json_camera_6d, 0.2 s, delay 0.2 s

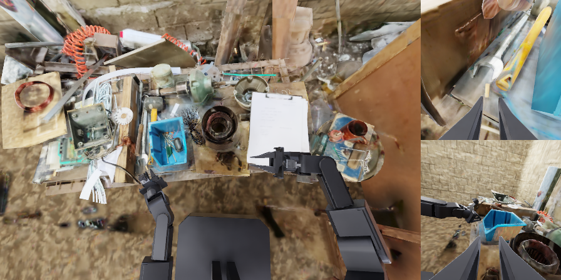R 145 72 640, -100 -5 2, 5 -100 8, 22. L -272 146 848, -43 -62 65, 87 -48 12, 19. Camera 885, 0 -25 -97
{"right": {"position": [0.145, 0.072, 0.640], "rotation": [-0.016, -0.080, -0.997, 0.047, -0.996, 0.079], "gripper": 0.022}, "left": {"position": [-0.272, 0.146, 0.848], "rotation": [-0.237, -0.617, -0.751, 0.869, -0.479, 0.120], "gripper": 0.019}}

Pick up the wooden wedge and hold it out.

{"right": {"position": [0.145, 0.072, 0.640], "rotation": [-0.016, -0.080, -0.997, 0.047, -0.996, 0.079], "gripper": 0.022}, "left": {"position": [-0.278, 0.142, 0.851], "rotation": [-0.232, -0.619, -0.750, 0.874, -0.472, 0.119], "gripper": 0.019}}
